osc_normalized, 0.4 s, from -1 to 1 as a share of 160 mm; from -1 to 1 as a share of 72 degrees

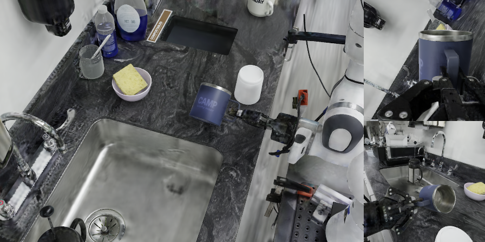R 373 -197 79, 99 -12 -2, -8 -52 -85, 15. Camera 287 509 942, 19 -58 -79, -95 -31 0

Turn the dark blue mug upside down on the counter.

[-0.104, -0.008, 0.000, 0.432, -0.051, 0.000, 1.00]
